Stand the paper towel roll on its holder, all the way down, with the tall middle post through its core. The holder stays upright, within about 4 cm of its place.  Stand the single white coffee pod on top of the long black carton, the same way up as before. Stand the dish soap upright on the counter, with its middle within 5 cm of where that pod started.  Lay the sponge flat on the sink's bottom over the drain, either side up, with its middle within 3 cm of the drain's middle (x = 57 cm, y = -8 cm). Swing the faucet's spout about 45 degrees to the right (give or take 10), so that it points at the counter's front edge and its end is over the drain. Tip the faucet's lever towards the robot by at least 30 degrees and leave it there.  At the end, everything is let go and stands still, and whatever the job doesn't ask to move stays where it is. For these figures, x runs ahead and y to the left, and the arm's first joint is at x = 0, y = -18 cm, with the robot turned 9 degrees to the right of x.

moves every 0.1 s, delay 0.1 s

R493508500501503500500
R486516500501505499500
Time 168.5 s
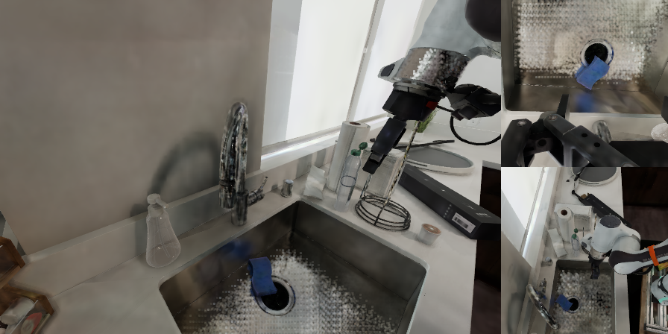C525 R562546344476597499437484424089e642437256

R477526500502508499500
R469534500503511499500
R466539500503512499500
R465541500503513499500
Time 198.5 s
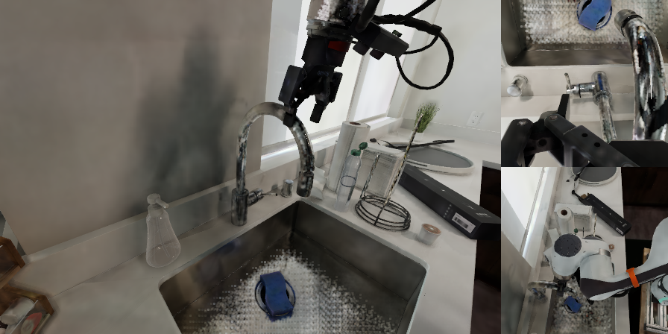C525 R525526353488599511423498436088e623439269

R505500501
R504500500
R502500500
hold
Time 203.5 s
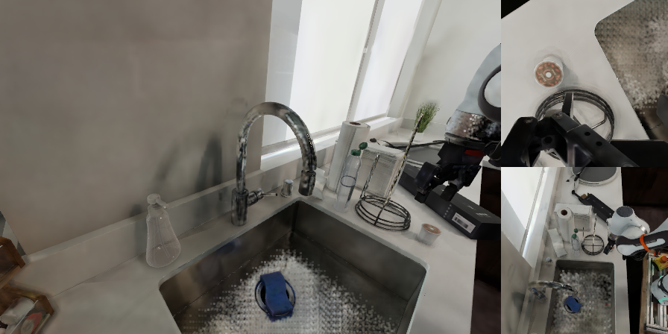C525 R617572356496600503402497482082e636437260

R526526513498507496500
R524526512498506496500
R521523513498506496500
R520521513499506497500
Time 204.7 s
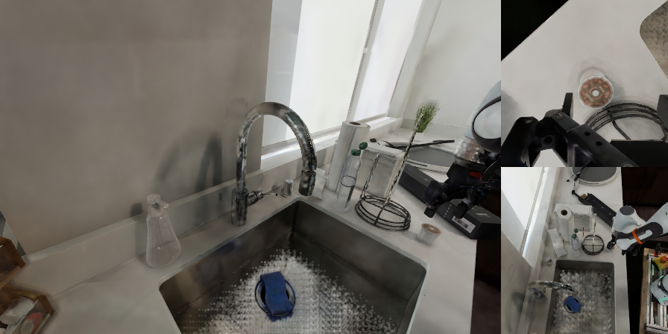C525 R632586358497600501400497497082e636439275

R508509511499502497500
R506508510499501497500
R504506510499501497500
R502505510499501497500
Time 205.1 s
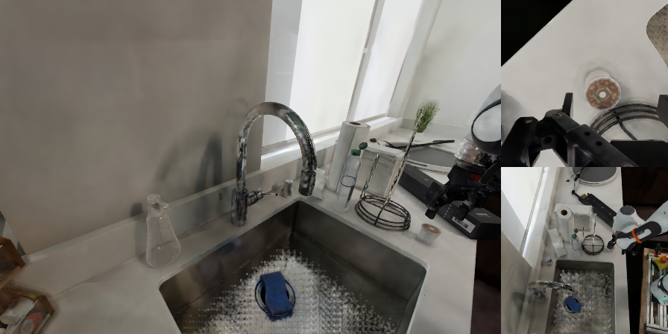C525 R633587359497600501400497498082e636439277

R502504510499500497500
R502504509499500497500
R502504509499500497500
R502504508
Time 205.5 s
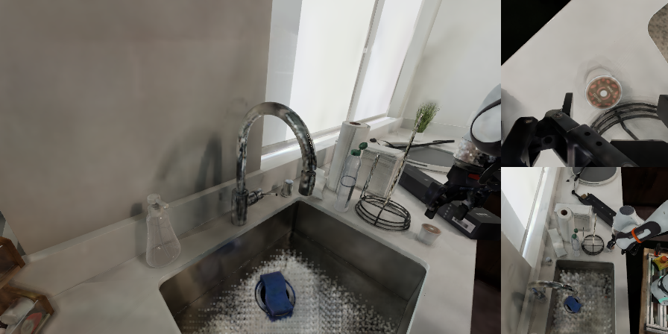C525 R634587360499600501400499498082e636439278

R501503505
R501502502
hold
hold
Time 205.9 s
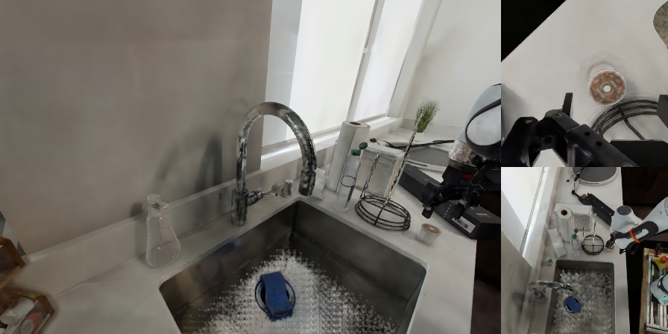C525 R634588362500600500400500498082e636440280

R500498498
R499498498
R499498498
R499498498
R499498498
R499498498
R499498498
R500507499
R500516500
R500525501
R500531502
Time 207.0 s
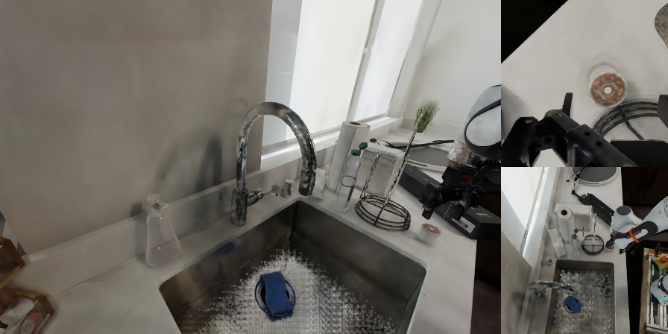C525 R634590361500600499400500498082e636440282

R500532505
R500530506
R500524507
R500520508
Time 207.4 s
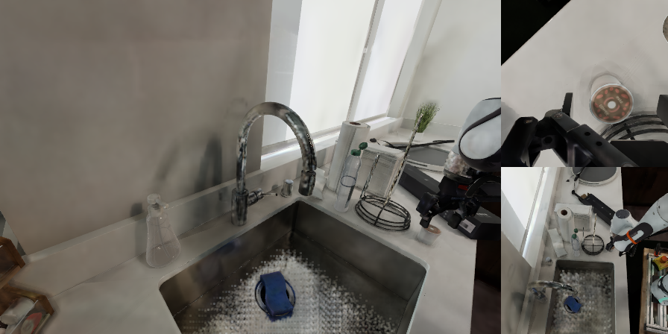C525 R634597360501600498400501498082e635442288

R500517509
R499516509
R499516508
R500517507
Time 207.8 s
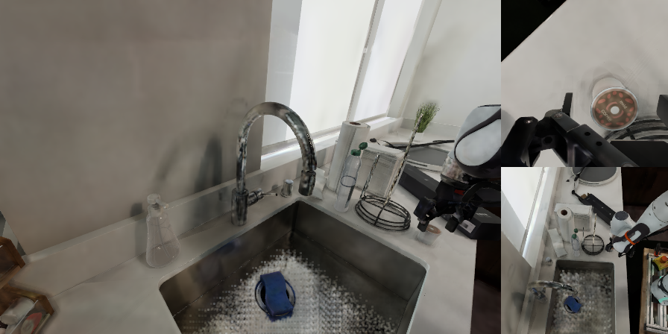C525 R635600361501600498400501498082e635444292

R499515507
R499512507
R499510507
R499508506
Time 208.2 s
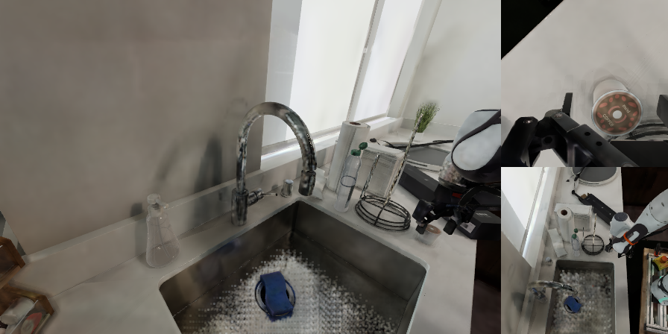C525 R635602361501600498400501498082e635445294

R499507506
R499506504
R499504503
R499502502
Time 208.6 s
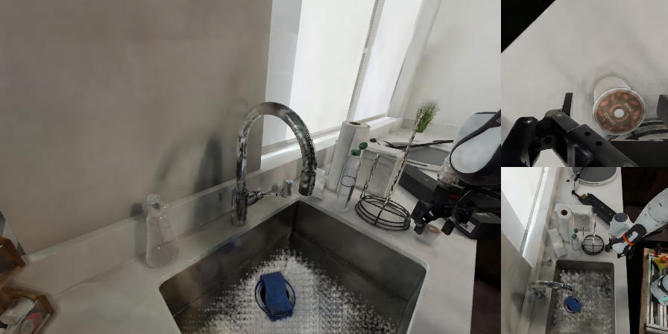C525 R635603362501600500400501499082e635446295

hold
hold
hold
hold
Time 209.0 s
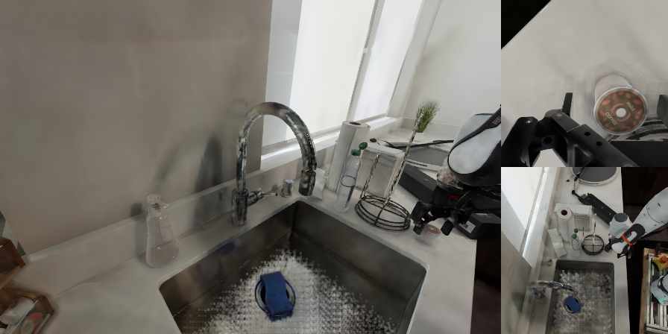C525 R635604363500600500400500498082e635446296

hold
hold
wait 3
R500499499500501500460
R500499499500501500460
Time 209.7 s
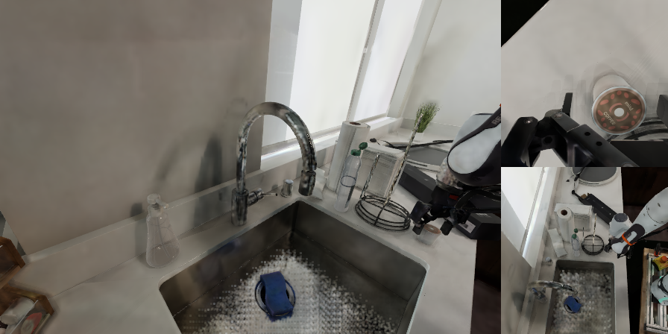C525 R634604363500600500400500498080e635446296

R500499499500501500460
R500499499500500500460
R500499499500500500460
R500499499500500500460
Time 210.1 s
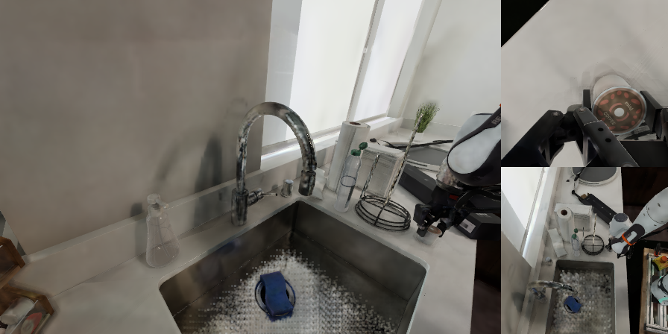C525 R634604363500600500400500498048e635446296

R500499499500500500460
R500499499500500500460
R500499499500500500460
R500499499
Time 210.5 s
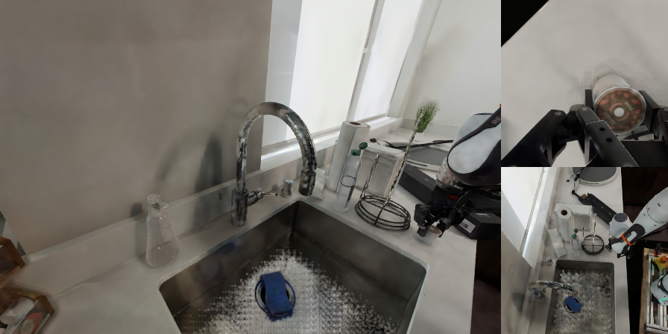C525 R634603363500600500400500498048e635446295

R500499499
R500499499
R500499499
R502490499
R503480500
R508460503
R513444504499501500490
R525433510499503500490
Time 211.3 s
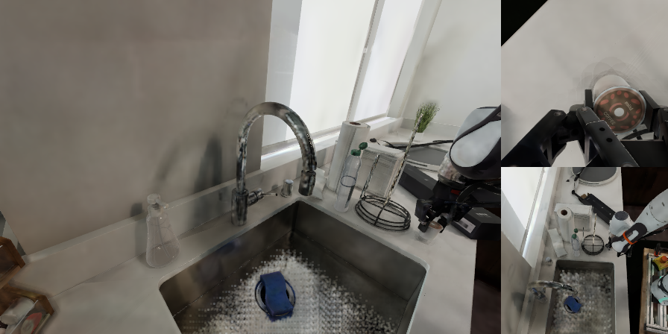C525 R635597364500600501400500499048e636443289

R535429516499505500490
R542442520499506499490
R546458521498507499490
R548473522498507498490
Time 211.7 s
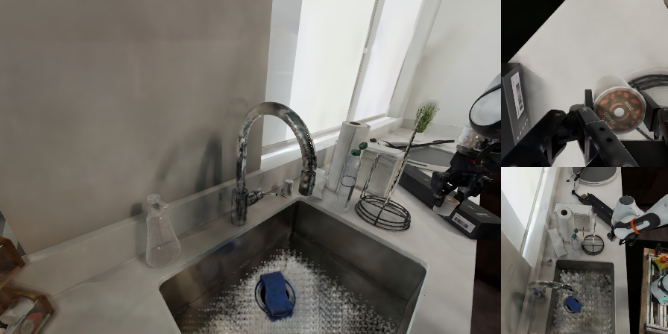C525 R644577369498600502400498507048e638439277

R538486517497504498490
R540494519497505498490
R542499522497506498490
R548502526497508498490
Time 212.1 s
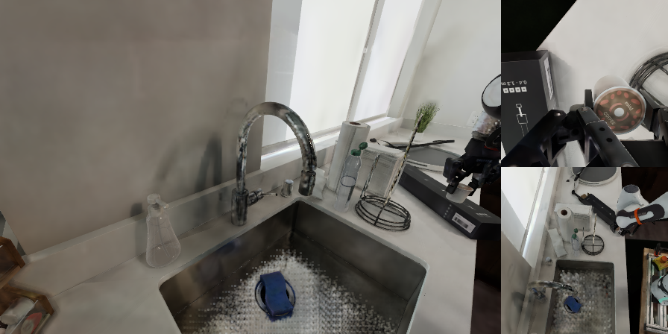C525 R655572374499600503401498514048e640439277

R542504522496506498490
R543506524496507499490
R543507526496507499490
R547507529496508500490
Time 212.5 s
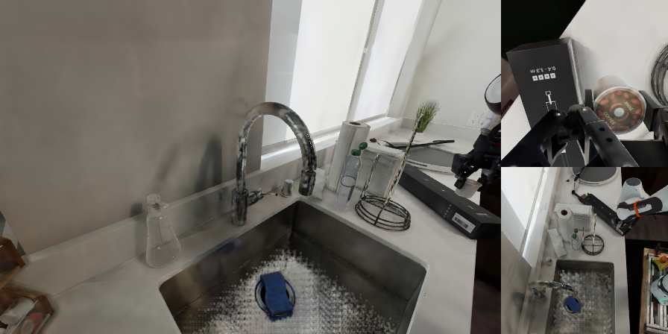C525 R666571379500600503403499522048e641441282

R540508524496507500490
R541513525497507500490
R541518525497507500490
R540520524497507500490
